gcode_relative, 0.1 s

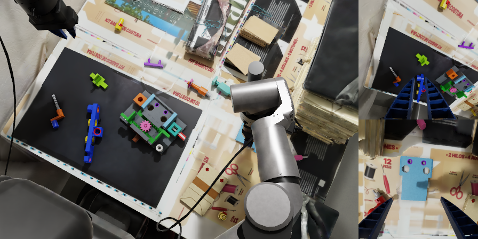R 477 -311 96, 0 -26 -97, -99 -11 3, 93. L 456 307 228, -2 -8 -100, 50 -86 6, 20. Camera 229 -168 971, 19 10 -98, 44 -90 0

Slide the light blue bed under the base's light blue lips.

T1 G91 G1 X0.1 Y-3.3 Z-5.9 A0.1 B-0.2 C-1.0 S93.0
T2 G91 G1 X0.0 Y0.0 Z0.0 A0.0 B0.0 C0.0 S20.3
